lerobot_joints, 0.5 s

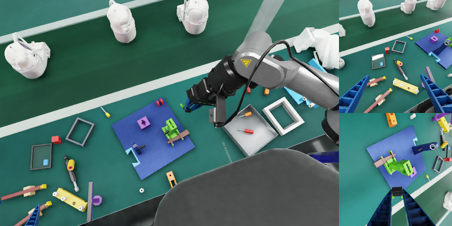R joints -45 -60 37 -99 91 -74 -41, 375 -127 172, -1 49 -87, 19 86 48, 19. L joints 30 25 54 -124 -86 -78 -39, 242 405 237, 74 -33 -59, -39 -92 2, 101. Camera 144 23 878, 31 -11 -94, -33 -95 0
{"right_j1.pos": -44.9, "right_j2.pos": -59.5, "right_j3.pos": 37.2, "right_j4.pos": -99.5, "right_j5.pos": 90.5, "right_j6.pos": -74.5, "right_j7.pos": -40.5, "right_grip.pos": 19, "left_j1.pos": 30.5, "left_j2.pos": 25.3, "left_j3.pos": 53.7, "left_j4.pos": -124.0, "left_j5.pos": -85.9, "left_j6.pos": -78.3, "left_j7.pos": -39.2, "left_grip.pos": 100}

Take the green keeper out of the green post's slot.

{"right_j1.pos": -30.2, "right_j2.pos": -52.2, "right_j3.pos": 34.8, "right_j4.pos": -103.4, "right_j5.pos": 116.6, "right_j6.pos": -66.6, "right_j7.pos": -58.6, "right_grip.pos": 0, "left_j1.pos": 30.5, "left_j2.pos": 25.3, "left_j3.pos": 53.7, "left_j4.pos": -124.0, "left_j5.pos": -85.9, "left_j6.pos": -78.3, "left_j7.pos": -39.2, "left_grip.pos": 100}
